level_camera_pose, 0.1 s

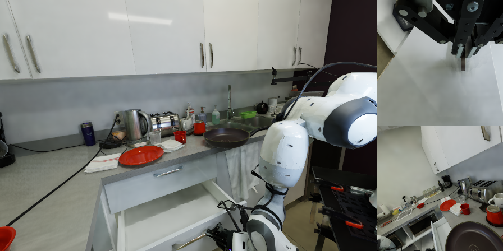R 42 647 545, -72 34 60, -27 -94 21, 10. Camera 380, -2 24 97, 100 8 0
R511662386428534560473406521010

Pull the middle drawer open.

R517661371427536558472407522000
